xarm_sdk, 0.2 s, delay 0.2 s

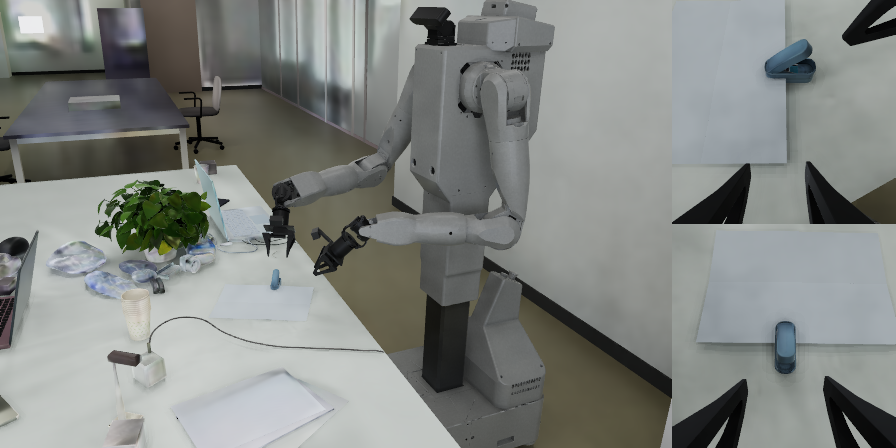R 620 -103 106, 27 55 -79, 90 -43 1, 60. L 524 15 81, 62 -33 -71, -47 -88 0, 41. Base. Camera 1142 1674 884, -36 -87 -34, -92 38 0
right.set_servo_cartesian([619.8, -103.5, 106.3, 179.1, -37.6, 64.9])
right.set_gripper_position(563)
left.set_servo_cartesian([523.8, 15.4, 80.8, 179.8, -44.8, -27.9])
left.set_gripper_position(385)
base.move(0.0, 0.0, 0.0)

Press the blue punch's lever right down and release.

right.set_servo_cartesian([619.6, -103.8, 106.0, 179.1, -37.7, 65.0])
left.set_servo_cartesian([524.1, 17.4, 80.6, 179.8, -44.8, -27.9])
left.set_gripper_position(399)
